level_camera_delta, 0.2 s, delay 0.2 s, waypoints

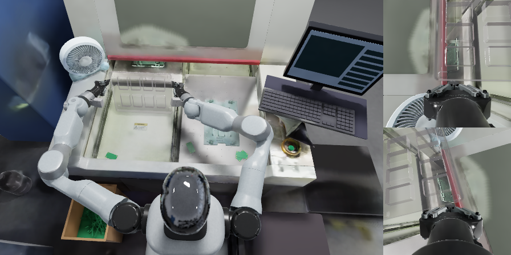R -102 1070 877, -40 32 86, 26 -86 44, 0. L -469 1071 889, 27 36 89, -2 93 -37, 0. Camera 1301, 1 88 47, 100 -1 0

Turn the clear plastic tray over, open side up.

R501482514529498497500 L508481513529501499500
